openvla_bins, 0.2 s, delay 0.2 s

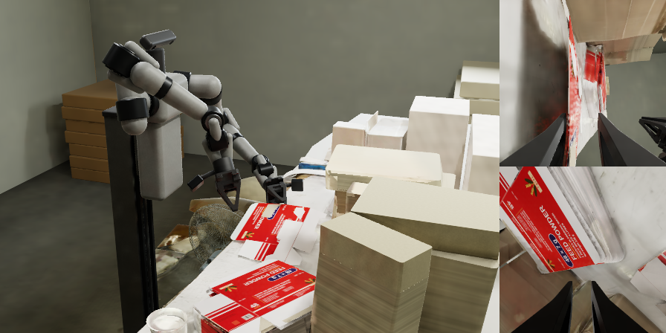R -42 110 1572, 26 93 -24, -5 26 96, 15. L 114 124 1944, 30 44 -84, -7 -87 -48, 27. Camera 841, 0 -94 -34

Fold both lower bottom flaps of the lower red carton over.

126 132 122 123 125 129 46 127 131 128 132 127 131 127
